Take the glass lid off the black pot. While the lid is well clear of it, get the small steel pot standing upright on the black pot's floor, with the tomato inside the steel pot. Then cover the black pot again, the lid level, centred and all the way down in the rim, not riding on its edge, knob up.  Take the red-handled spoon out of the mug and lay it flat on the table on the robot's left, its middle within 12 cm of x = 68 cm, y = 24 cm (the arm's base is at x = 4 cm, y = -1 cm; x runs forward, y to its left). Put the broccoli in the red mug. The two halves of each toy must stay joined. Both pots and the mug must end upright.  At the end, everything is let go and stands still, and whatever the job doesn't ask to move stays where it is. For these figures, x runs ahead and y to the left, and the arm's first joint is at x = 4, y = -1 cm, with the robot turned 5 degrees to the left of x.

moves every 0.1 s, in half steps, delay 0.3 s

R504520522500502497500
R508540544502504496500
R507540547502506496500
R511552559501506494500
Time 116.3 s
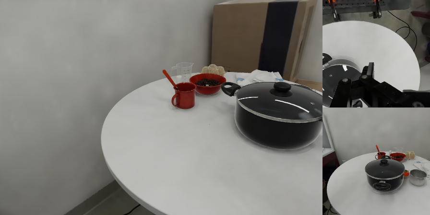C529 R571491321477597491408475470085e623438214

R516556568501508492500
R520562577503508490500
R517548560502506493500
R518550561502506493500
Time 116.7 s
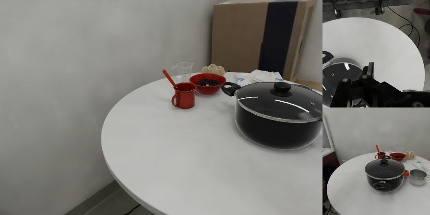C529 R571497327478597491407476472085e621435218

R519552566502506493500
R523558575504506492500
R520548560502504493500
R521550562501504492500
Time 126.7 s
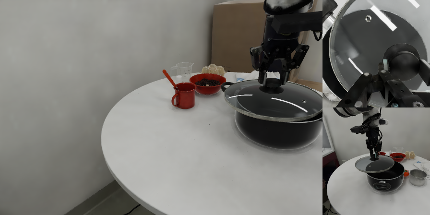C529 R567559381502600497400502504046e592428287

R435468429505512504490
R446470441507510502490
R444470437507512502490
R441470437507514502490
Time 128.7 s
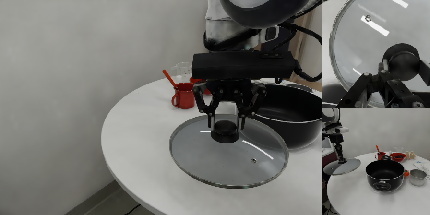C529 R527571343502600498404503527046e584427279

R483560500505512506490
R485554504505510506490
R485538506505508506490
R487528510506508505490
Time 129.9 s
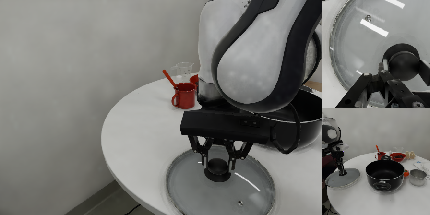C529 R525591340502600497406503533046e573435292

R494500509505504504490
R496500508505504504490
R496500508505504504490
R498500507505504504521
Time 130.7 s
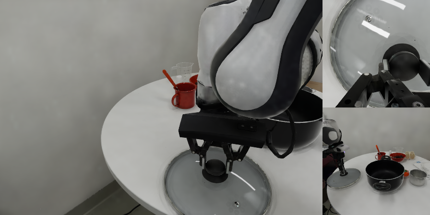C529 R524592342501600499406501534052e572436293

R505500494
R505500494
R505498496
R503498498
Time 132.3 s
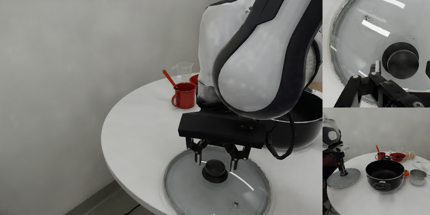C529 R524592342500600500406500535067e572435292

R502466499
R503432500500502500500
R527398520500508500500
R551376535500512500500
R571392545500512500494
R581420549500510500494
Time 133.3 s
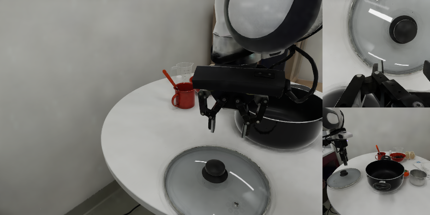C529 R535571351501600500409500541061e585427282

R568492552500508500500
R556492545500506500500
R557492550500508500495
R559492556497508500495
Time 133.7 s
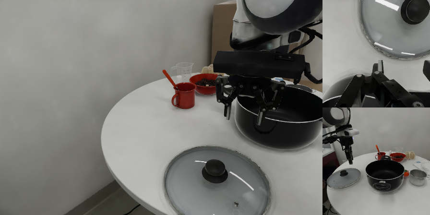C529 R545569357500600500410500544060e588426280

R565492564497508500500
R553494558497506500500
R555498561500508500500
R556502563499508498500
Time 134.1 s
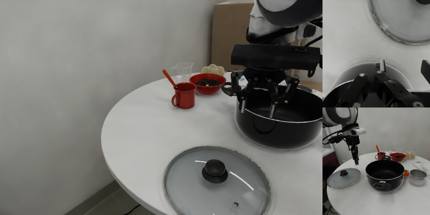C529 R555568363500600500412500547055e591426281

R564506570497508500500
R552508561497508500500
R556510565497508500495
R560512568499508498495
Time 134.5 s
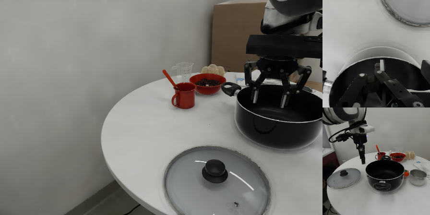C529 R564566370500600501413499550055e592427283

R568512574499508498500
R556512565498506497500
R557512567496506498500
R560512570496508498500
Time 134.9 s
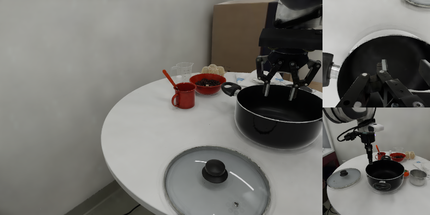C529 R574565377499600501415499553050e594428286

R567512577497508500500
R558514569499508498500
R561514569499508498495
R562514571498508497495
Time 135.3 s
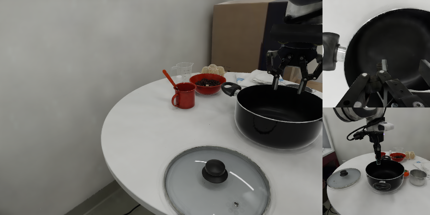C529 R583564384499600501417499556050e595429289

R569512576496508498500
R560514568496506498500
R562516571499506498500
R566516573499506498500
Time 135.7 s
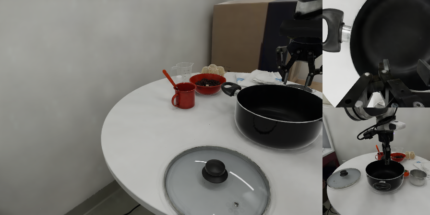C529 R592564392499600501420499559044e596431294

R573516578498508497500
R560516568498506497500
R562522571498508497495
R564528572498508497495
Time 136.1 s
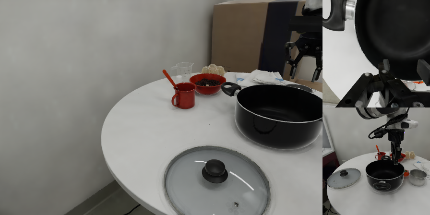C529 R603563400499600501422499562044e597434299

R573530578496508498500
R561530569498506497500
R562542571498506497500
R561554569498506497500
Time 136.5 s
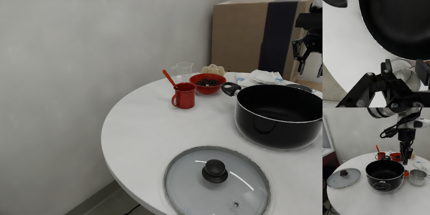C529 R611563406499600501424499565039e599437304

R561562569498506497500
R555560564498506497500
R539564553498506497495
R525562544498504497495
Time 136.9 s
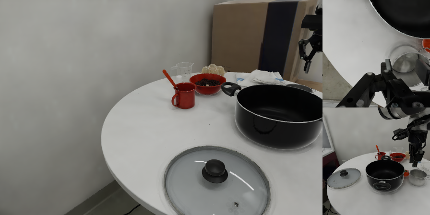C529 R620567413499600501426499568039e600443311

R516560535
R511556532499502498500
R510550530
R511544529
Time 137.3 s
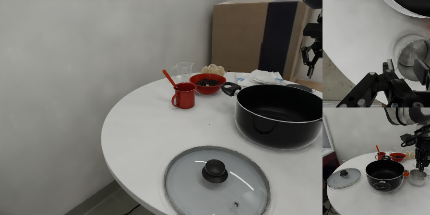C529 R625573417499600500428500570034e602448317

R511540529500502497500
R509540528
R509540528
R507540527503502498500
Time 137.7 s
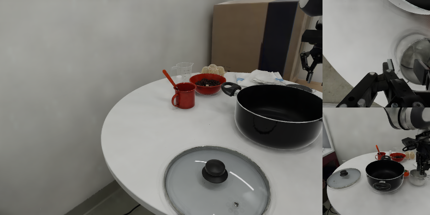C529 R626577418499600499429500570034e602451319

R506534525
R503528525
R503524525
R501522524
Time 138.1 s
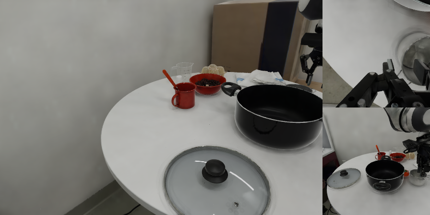C529 R627580418499600498429501571034e602453321

R502522523
R502522519
R501518514
R502510509
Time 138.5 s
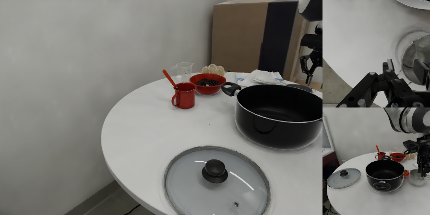C529 R627581420499600499430500571034e602454322

R501502504
R498494501
R499492498
R499494496
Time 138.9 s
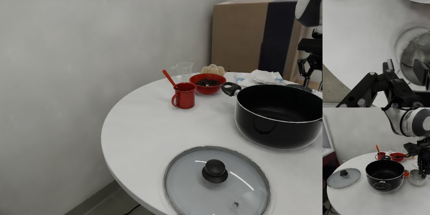C529 R628584422500600500429500571034e602456323

R498496494
R500496493
R500496493
R500496493
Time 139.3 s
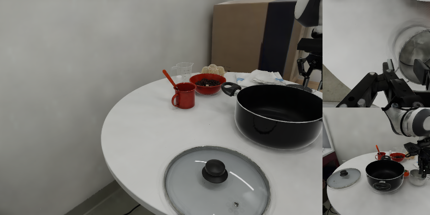C529 R628583422500600500429500571034e602457324

R500496493
R500496493
R498510491
R496522491
R497528492
R498532497
R498534501
R499536506
R498536507
R497536510
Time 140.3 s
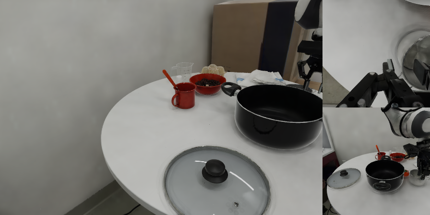C529 R627586420500600499430501571034e602457324

R497534510
R498528511
R498522511
R498516511
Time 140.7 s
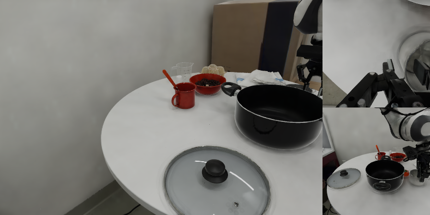C529 R627589420500600499430501571034e602458325

R498514511
R498512511
R498514511
R500512510
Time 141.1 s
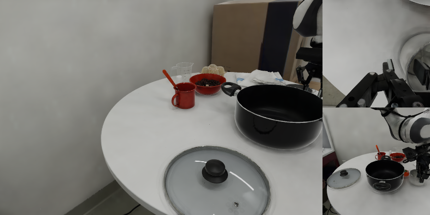C529 R627590420500600499430501571034e602459325

R502510509
R502506506
R502502506
R502498506
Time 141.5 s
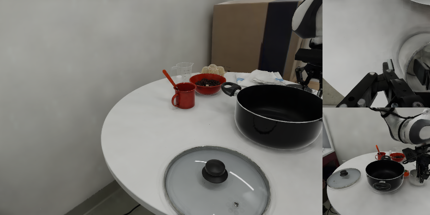C529 R627591420500600500430500571034e602459326

R502498503
hold
hold
hold
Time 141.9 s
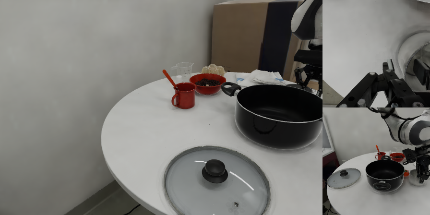C529 R627592421501600500430500571034e602460326

hold
hold
hold
R499500498498500501467
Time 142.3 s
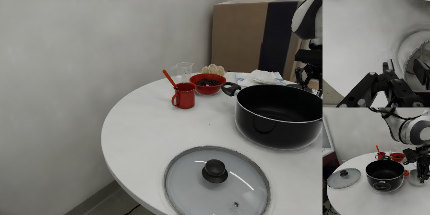C529 R627592421500600500430500571034e602460326

R499500498498500501467
R499500498498500501470
R499498498497500500479
R499498498499500498487
hold
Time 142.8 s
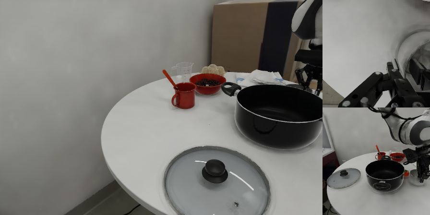C529 R627592421500600500430500571009e602460326

R501502494
R502502496
R502502496
R502502496
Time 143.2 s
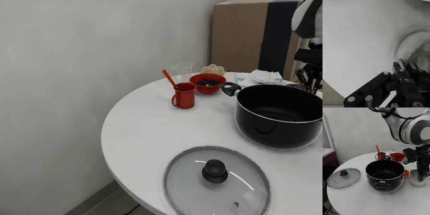C529 R627591422500600500430500571005e602459325

R500502497
R500502497
R500470497
R502438496
R499392496
R500350497
R493322490
R493358488
R486362478
R468376454
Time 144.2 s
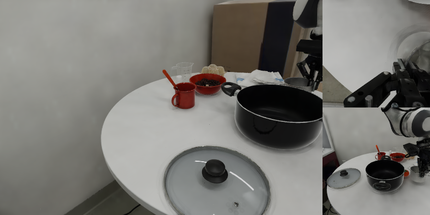C529 R627578422500600499428501570005e601455322

R450376435
R434402422
R426428413
R426454408
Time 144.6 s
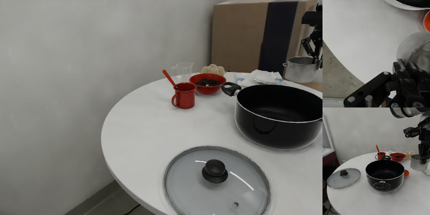C529 R624561420500600499428501570005e600445314

R451472427
R454488432504504499496
R455498436507504500497
R446504431507504500496
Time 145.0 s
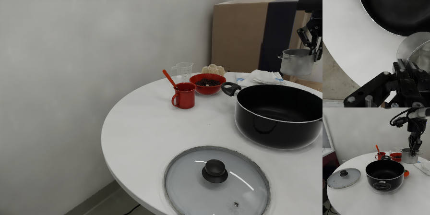C529 R612554410500600497428502570004e598438305

R455498446507504500496
R451498444507504500496
R449498445509504498496
R445502443509504498497
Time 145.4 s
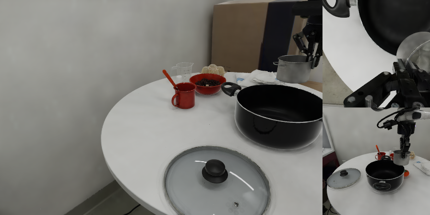C529 R605557401500600496429503570004e596434299

R450498450508504501496
R458500457508504501496
R467498465508504501496
R474498472510502500497
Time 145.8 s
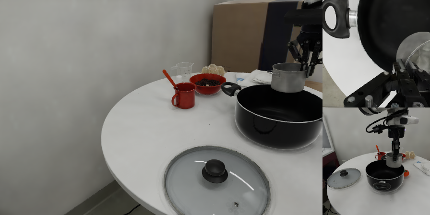C529 R598561394501600496429503570004e595432296

R478496477510502500497
R480492483507502500497
R482490486507504500497
R483488488508504501497
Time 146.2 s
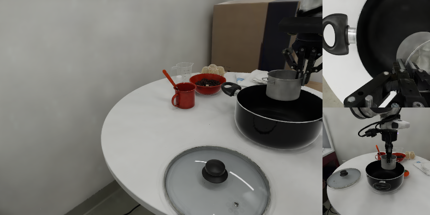C529 R593564389500600496429503570004e595431294

R484488489510504500496
R483488488508502501497
R486486491508502501497
R488482494508502501496
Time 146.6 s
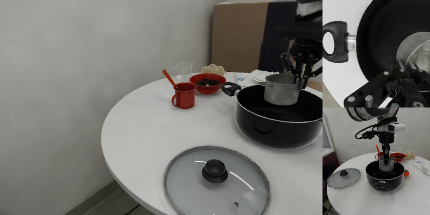C529 R591566387500600496429503570004e594431294

R492478499508504501497
R494476499508504501497
R494476499508504501497
R494476499508504501497
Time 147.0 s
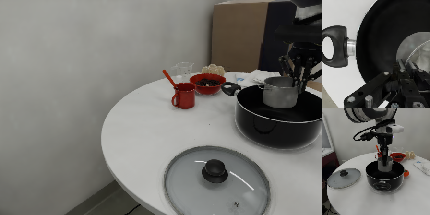C529 R590567386500600496429503570004e594431293

R496480498507502500497
R498486497
R499492498
hold
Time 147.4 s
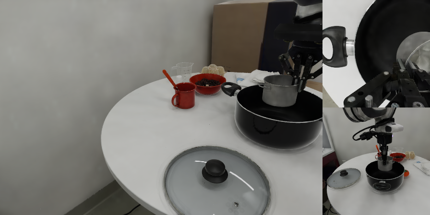C529 R590565386500600499430501571004e594430292

hold
R502506503
R502506503
R502504503
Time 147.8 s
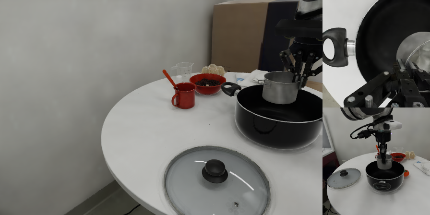C529 R589564386500600500430500571004e595429290

R501504504
R501504504
R501504504
R501504504
R501532504
R501560504
R501586504
R498598501
R498594501
R497570502
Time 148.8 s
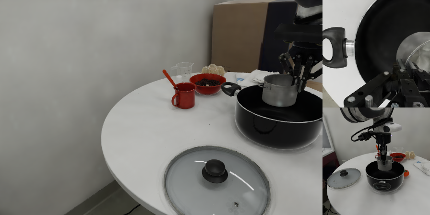C529 R590571386502600500430501571004e593432294

R498554504
R498540507
R497532510
R497528510
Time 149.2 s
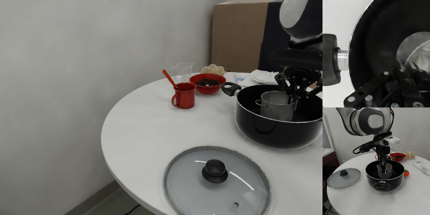C529 R590582385502600500431502572004e591436301

R497526510
R497524510
R499522508
R499522508
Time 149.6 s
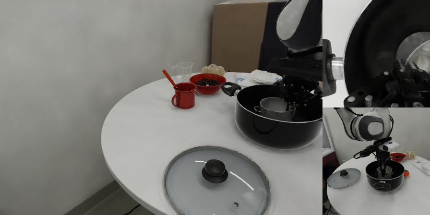C529 R590587385502600500431502572004e590438304

R500520510
R500514510
R500508510
R499504508
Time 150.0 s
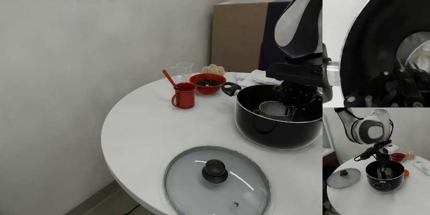C529 R590589385502600500431502572004e590439306

R497502510
R498502507500498503523
R498502504500498503523
R500502500498498501520
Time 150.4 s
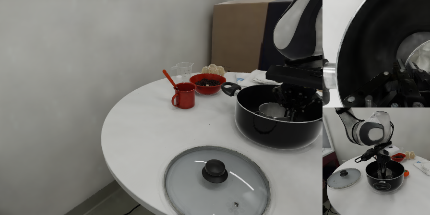C529 R590590385501600500430501572004e590440307

R500502497498500501511
R501502494
R499502496
R499502496
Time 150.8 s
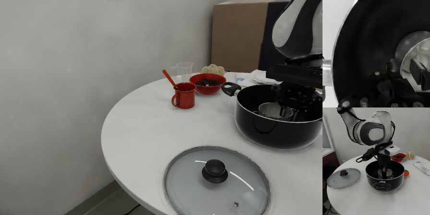C529 R590590386500600500430500571027e590440308

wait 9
R500466503
R500432503500498500500
R507406537498492501510
R516388568496486501510
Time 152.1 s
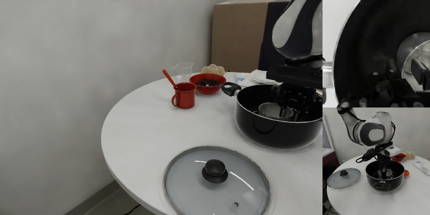C529 R590591386500600499430500571027e590440307

R523400588496484501517
R528426594496484498509
R531452592496484498508
R526480568496486495500
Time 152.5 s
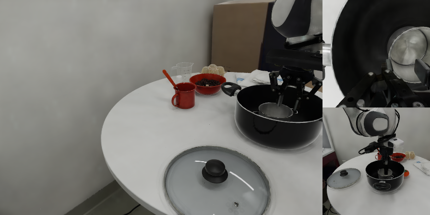C529 R589577394497600498427499569038e592438305

R522492573496486495509
R520494580496486495509
R519488593495486496506
R517492577496488498500
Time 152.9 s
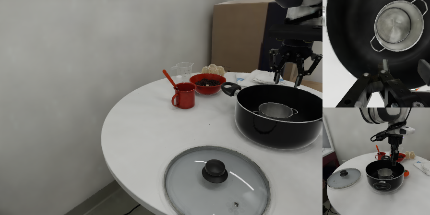C529 R592569405496600496423499564049e593440307

R518502584496488498509
R517512590496488498509
R518516601496486498506
R514546589494486499509
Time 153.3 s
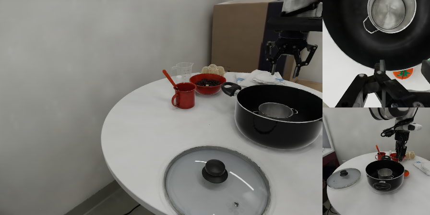C529 R594566415496600494420500560057e594445313

R511574572494486499509
R506592555496488501506
R503584540497490500500
R500572530497490500508
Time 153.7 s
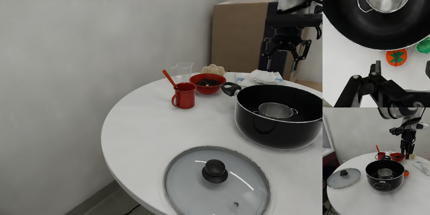C529 R596569426496600491416501554074e594454321

R499556523499492498508
R499544518500492500506
R499538516500494500500
R500534513
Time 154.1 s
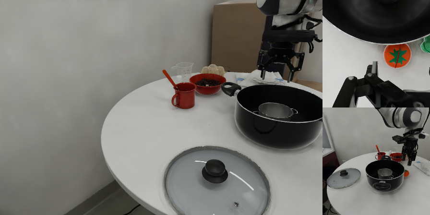C529 R597580429496599489414502551081e595463327

R500530513
R500528513502496499500
R500528513
R500528513
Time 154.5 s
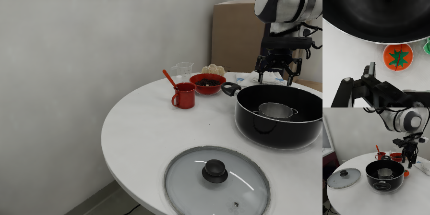C529 R597585429495599488413502549081e595466329

R501526512503496498500
R501520512
R500516513
R501512514
